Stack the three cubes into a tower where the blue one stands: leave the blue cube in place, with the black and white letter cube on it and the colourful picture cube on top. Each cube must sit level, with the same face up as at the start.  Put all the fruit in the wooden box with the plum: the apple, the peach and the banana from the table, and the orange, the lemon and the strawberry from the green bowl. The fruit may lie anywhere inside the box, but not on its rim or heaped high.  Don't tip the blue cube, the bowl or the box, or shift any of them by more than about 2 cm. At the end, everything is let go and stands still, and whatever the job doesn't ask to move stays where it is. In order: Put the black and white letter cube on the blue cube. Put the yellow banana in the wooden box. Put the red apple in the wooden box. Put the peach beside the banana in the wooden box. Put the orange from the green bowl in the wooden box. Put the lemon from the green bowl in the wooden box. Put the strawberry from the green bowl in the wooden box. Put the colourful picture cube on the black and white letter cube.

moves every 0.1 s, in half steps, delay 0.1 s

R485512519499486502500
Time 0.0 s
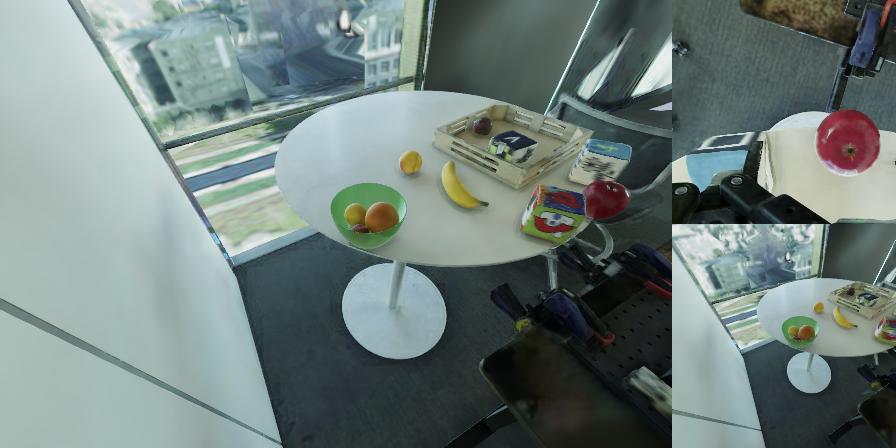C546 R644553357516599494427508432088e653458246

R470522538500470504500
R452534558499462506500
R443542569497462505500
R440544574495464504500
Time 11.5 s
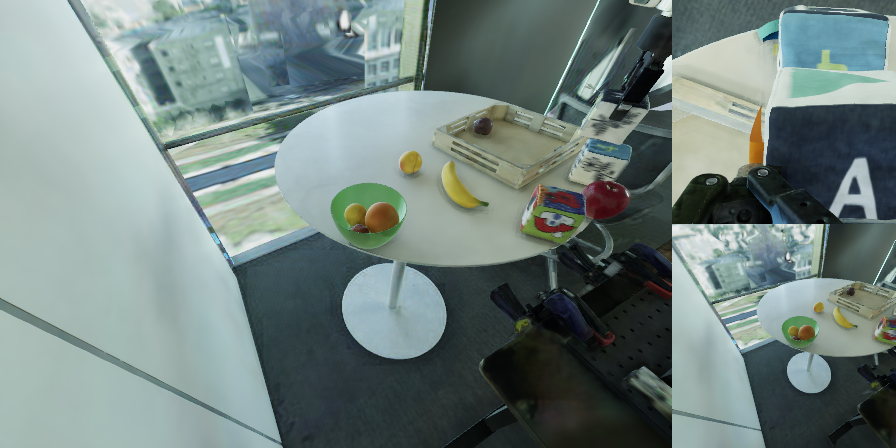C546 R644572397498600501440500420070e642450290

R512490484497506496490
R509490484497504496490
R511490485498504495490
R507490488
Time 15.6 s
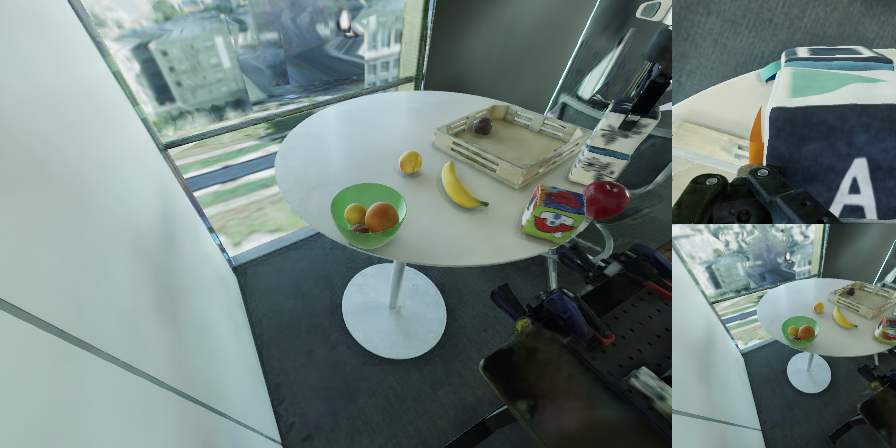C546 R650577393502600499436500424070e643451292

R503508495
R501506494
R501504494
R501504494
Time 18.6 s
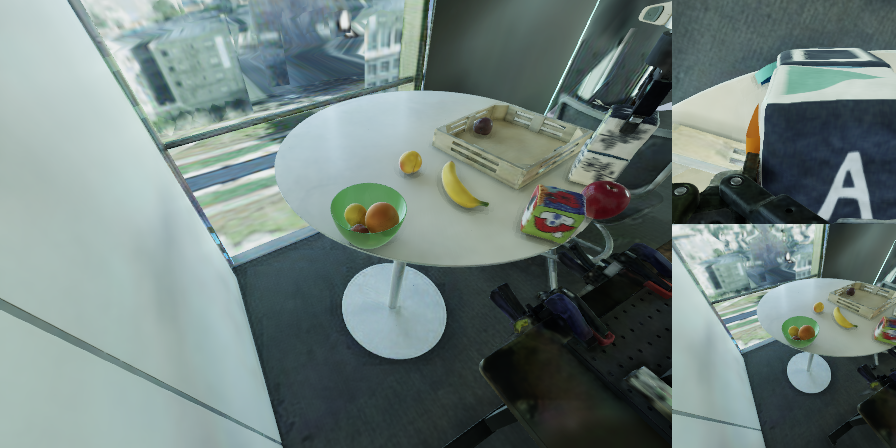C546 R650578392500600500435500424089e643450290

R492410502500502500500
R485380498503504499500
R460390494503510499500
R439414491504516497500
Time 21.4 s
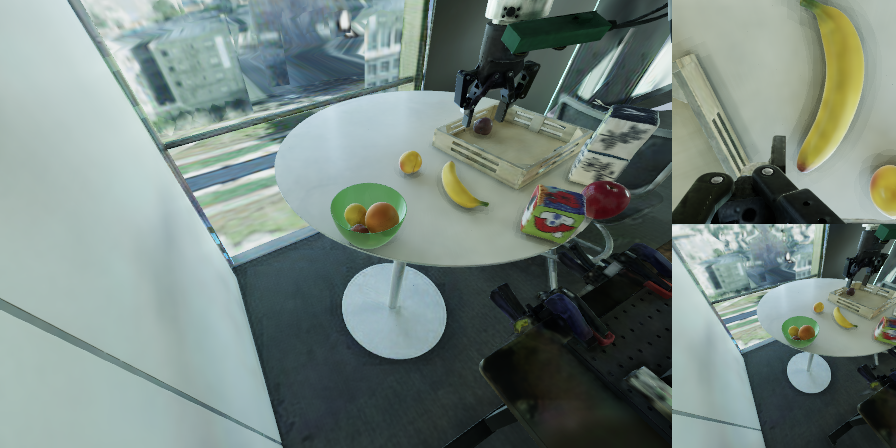C546 R568569387501600499401501487066e626452296

R474574510503514504500
R479562509503510504500
R483550506503508504500
R485536503503506504500
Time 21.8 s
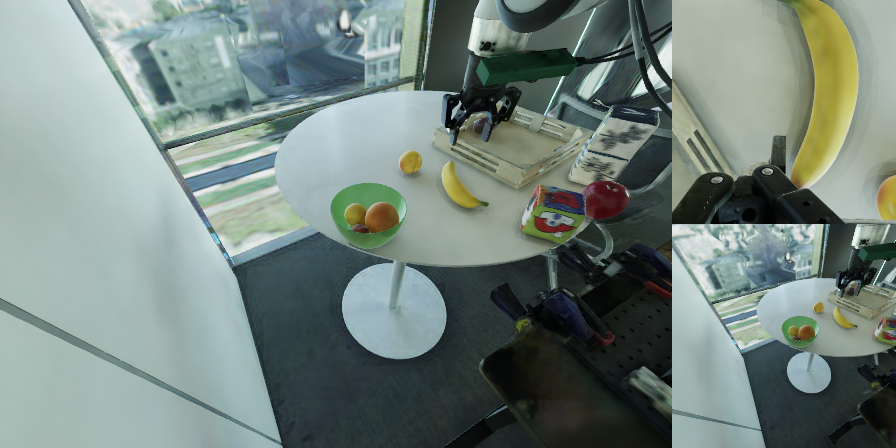C546 R565579388501600499400501494066e622454302

R487530502
R488528500
R489528499
R491530500
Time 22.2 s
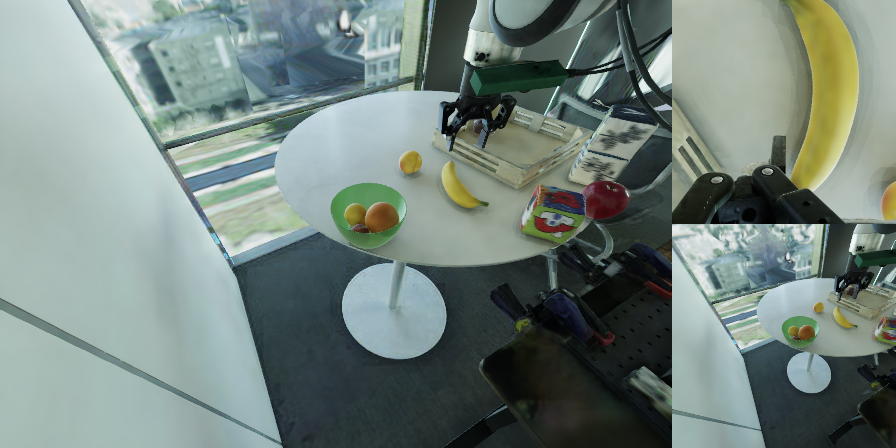C546 R565582388501600499400501496066e621455304

R492532498
R492532498
R493526496
R493520496
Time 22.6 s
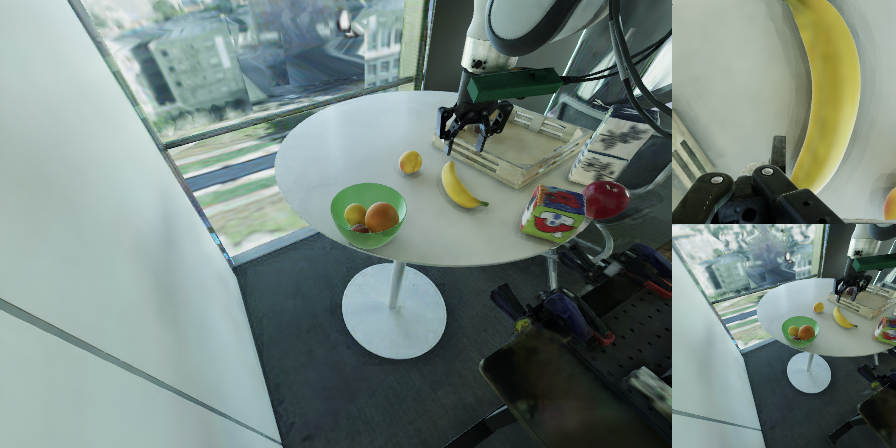C546 R565585389501600499400501496066e620456305

R493514496
R493512496
R493510496
R493510496
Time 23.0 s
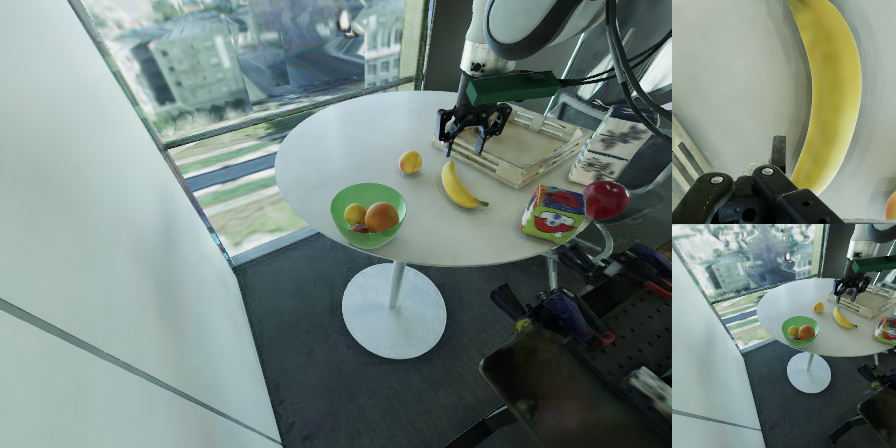C546 R564586389501600499400501496066e619456306

R496510495
R499508497
R503504499
hold
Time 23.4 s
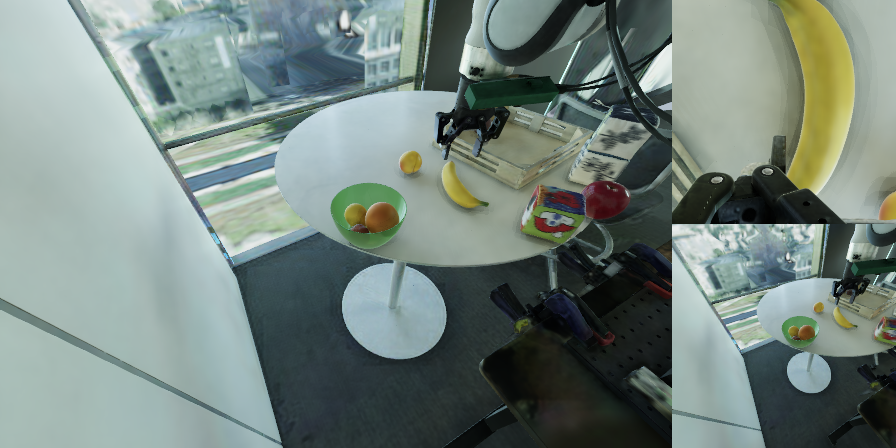C546 R563587388500600500400500496066e619456306

hold
hold
hold
hold
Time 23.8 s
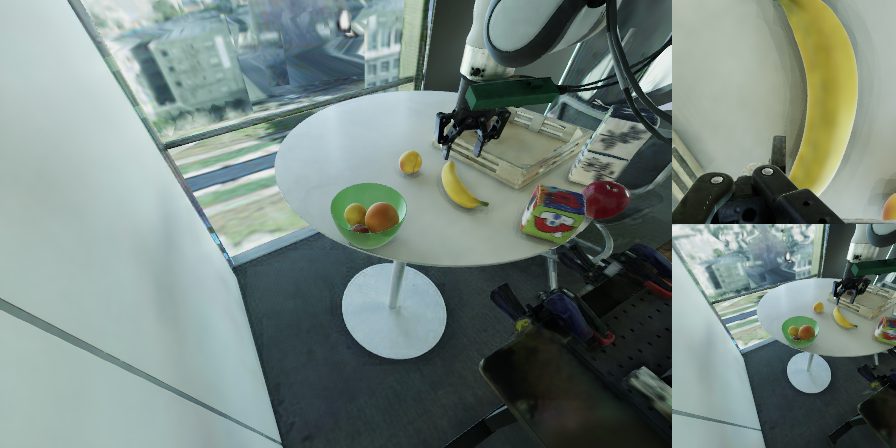C546 R564587388500600500400500496066e619457306

hold
R498522499
R497546498
R495568497500502500500
R495580497
R497580498
R496570500498504499500
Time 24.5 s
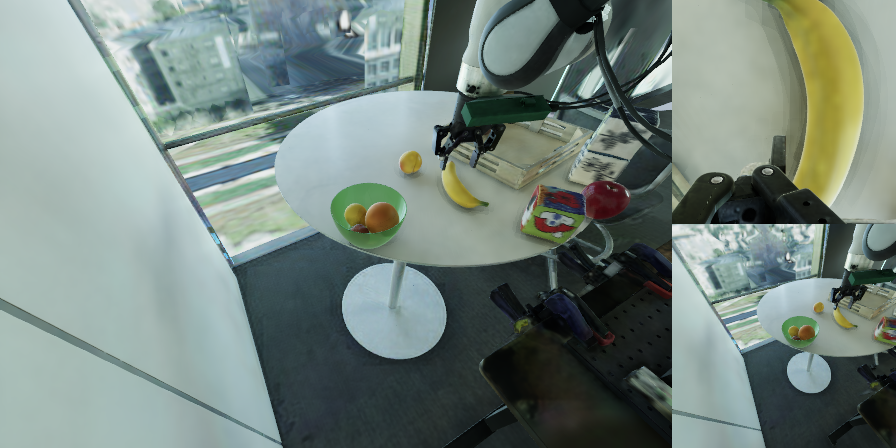C546 R563595387499600500400499496066e616458309

R496550503
R496538503
R495530504
R494526506
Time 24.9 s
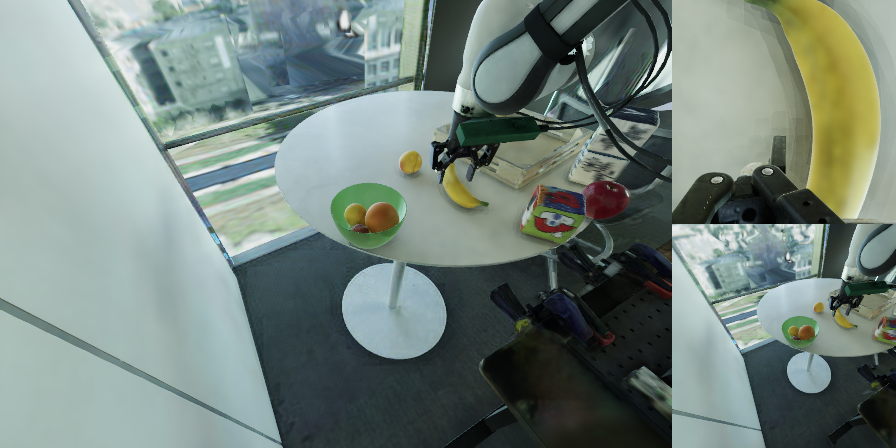C546 R564603387500600500400500497066e613461314

R494520506
R493520505
R493520505
R493522505
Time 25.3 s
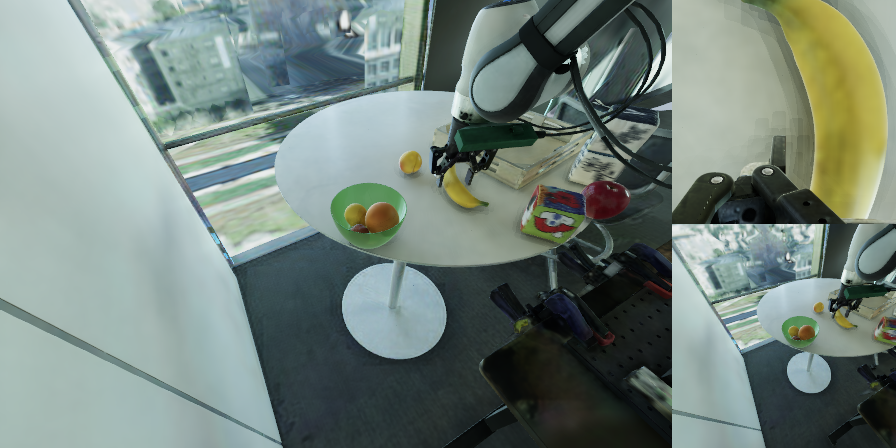C546 R564606387500600500400500497066e612462315

R494522506
R494522506
R494516506
R494512506
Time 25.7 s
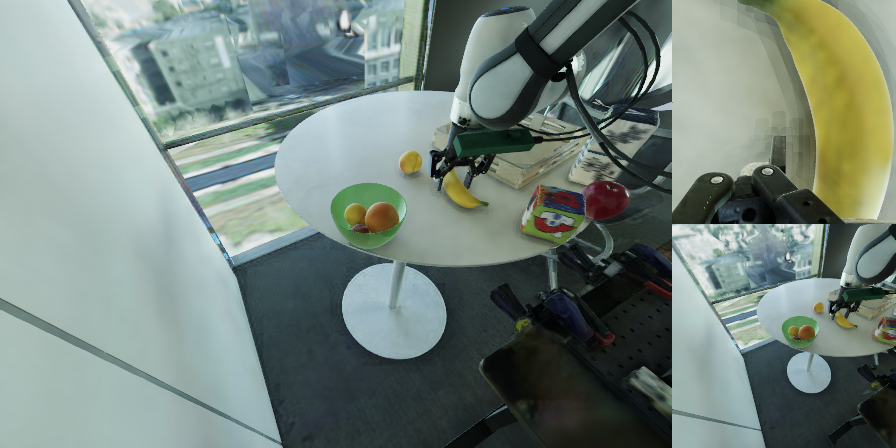C546 R564609387500600500400500497066e611463316

R494506506
R493504508
R493504508
R493504508
R494504506
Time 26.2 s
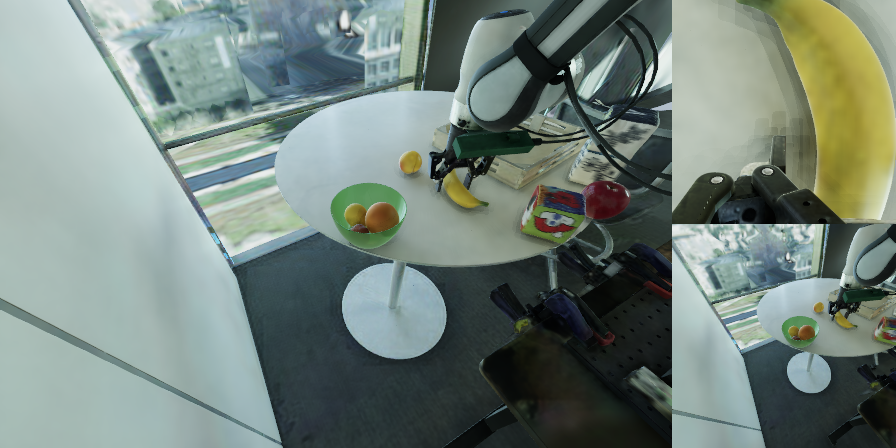C546 R564609387500600500400500498066e611464317

R495504504
R497502501
hold
hold
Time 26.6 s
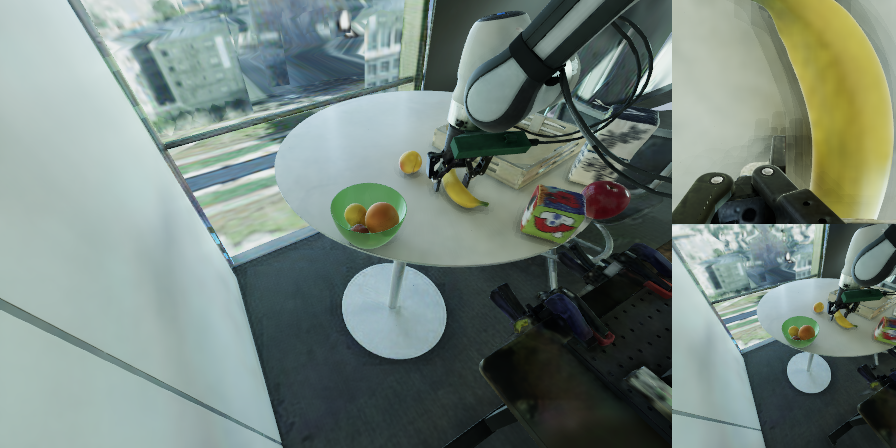C546 R563610388500600500400500498066e611465318

hold
hold
R501498498500500500460
R501498498500500500460
R501498498500500500460
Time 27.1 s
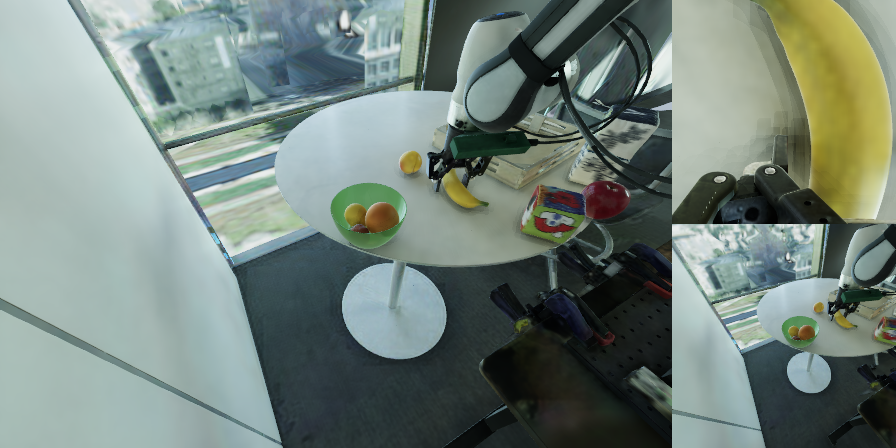C546 R563610388500600500400500498060e610465318

R501498498500500500460
R501498498500500500460
R502500497500500500463
R502500497500500500465
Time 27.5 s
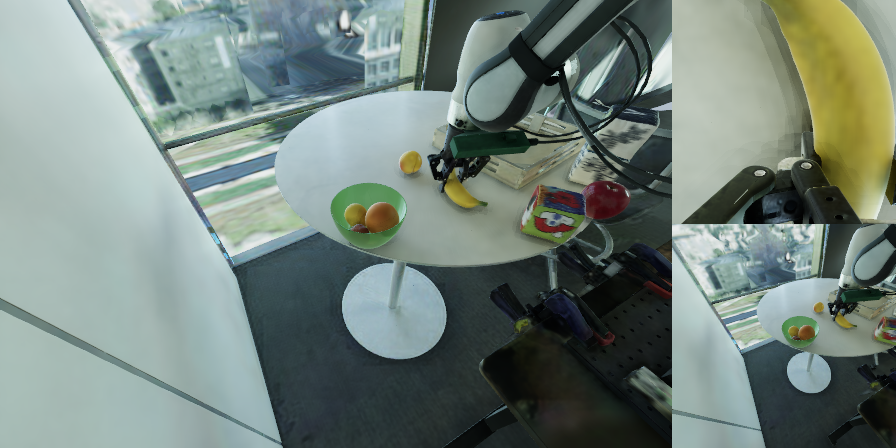C546 R563610388500600500400500498035e610464318

R502500497500500500466
R502500497500500500466
hold
R502500497
R502500497
hold
R502472497
R502446497
R520412513500510500490
R539384529500522500490
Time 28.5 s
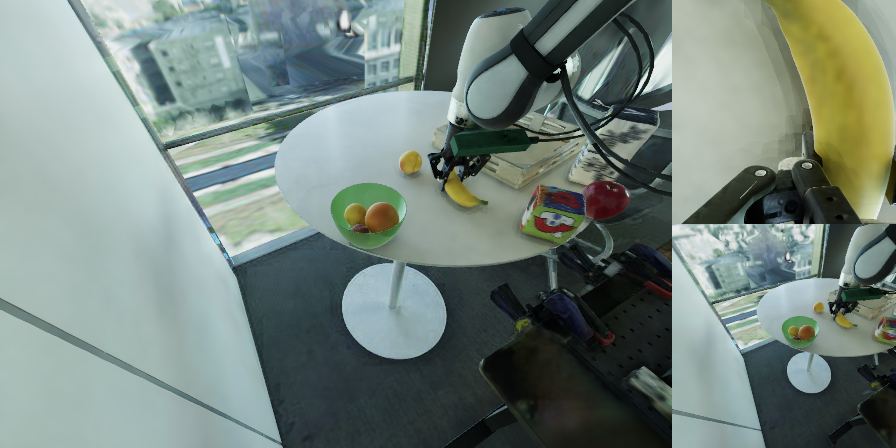C546 R563608388500600500400500499034e612463316

R559394547500528500490
R572414559500532500490
R576440565498534499490
R554466551498524499490
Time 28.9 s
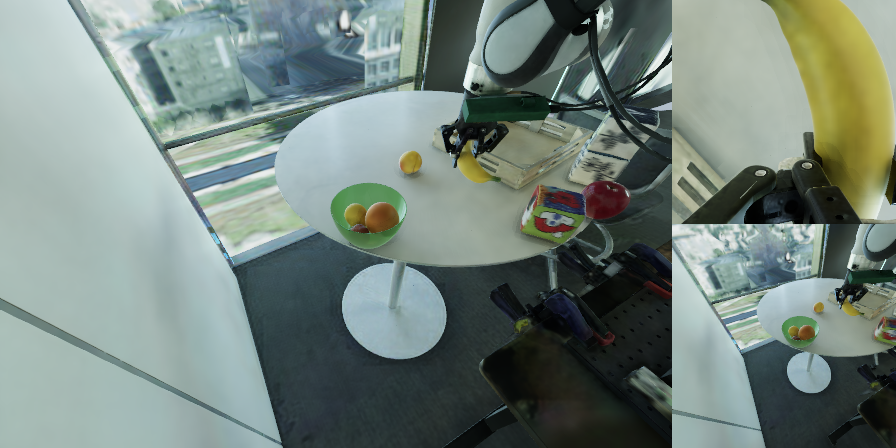C546 R570594394500600501401500512034e617459311

R552478554498524499490
R553484557498526499490
R560484565497530501490
R567486577497534501490
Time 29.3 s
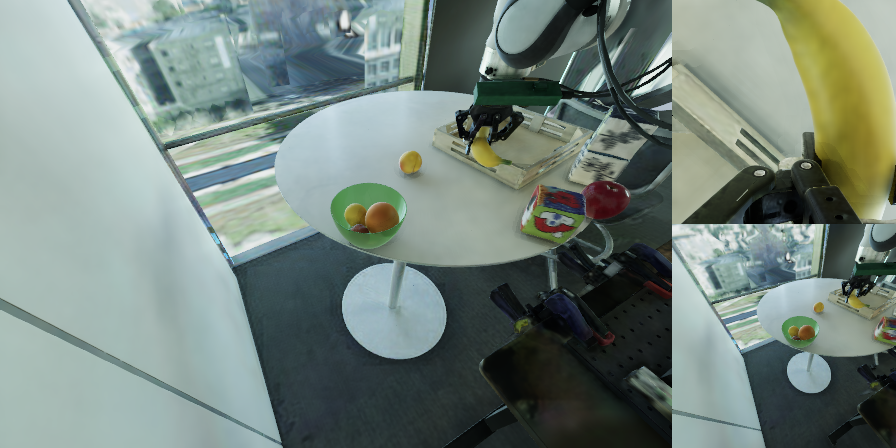C546 R579591400500600500403500525036e620458311

R571490581498536499463
R566496578498534499463
R564500579498534499463
R564502579498536499490
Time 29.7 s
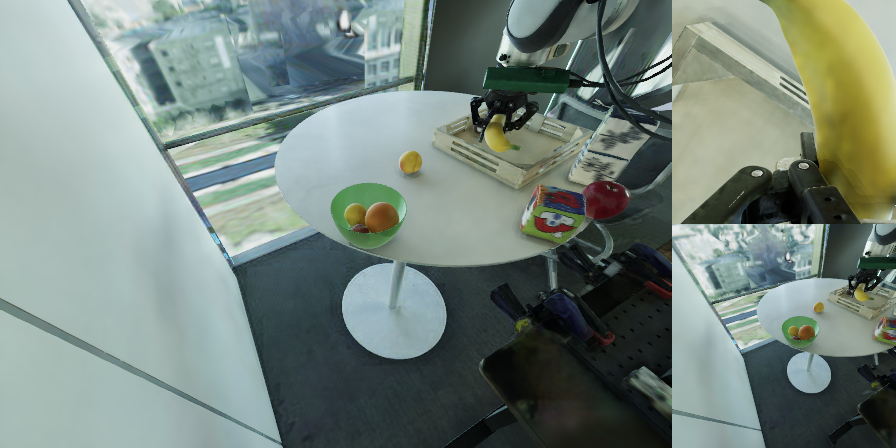C546 R590589409500600501409500542037e621459314

R556502572498532499490
R559504574498536499465
R563504576497538501465
R552504566497532501465
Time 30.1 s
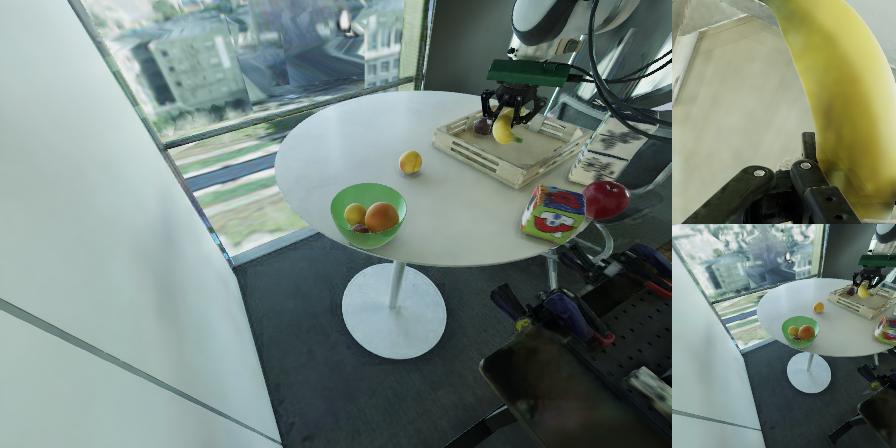C546 R599590417500600501418500558036e622461318

R557506571498536499490
R561508575498540499490
R545506562498530499490
R549510564498534499490
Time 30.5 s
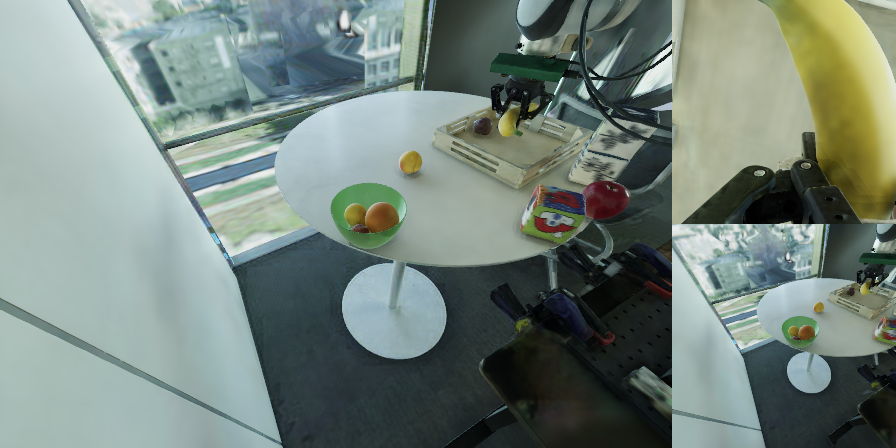C546 R607590425500600501430499572035e622464323

R552514566498538499490
R558518569498546499490
R561522571497548501490
R558528569497550501490
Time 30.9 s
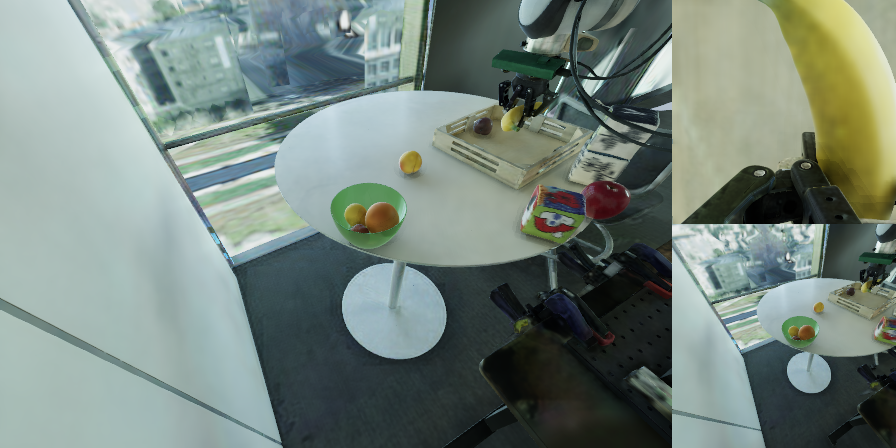C546 R614592431500600501446499584035e622467328

R554532567498550499490
R543540558498550499490
R536544550498550499490
R524548539498540499490
